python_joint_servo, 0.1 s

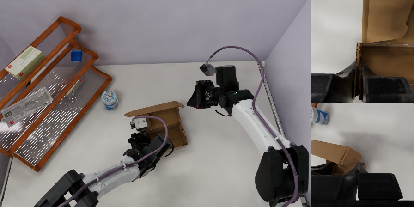R joints 8 114 90 -27 -29 10, 470 -148 127, 48 56 -68, 29 -83 -48, 0. L joints -49 112 66 -15 -43 -52, 342 50 27, 74 17 -65, 23 -97 1, 8. Camera 58 13 918, 46 -3 -89, -4 -100 1
right.servo_j([0.146, 1.998, 1.578, -0.475, -0.503, 0.168])
right.gripper.move(0.000)
left.servo_j([-0.855, 1.960, 1.151, -0.266, -0.744, -0.899])
left.gripper.move(0.008)

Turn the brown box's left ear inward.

right.servo_j([0.127, 2.060, 1.603, -0.427, -0.597, 0.159])
left.gripper.move(0.004)
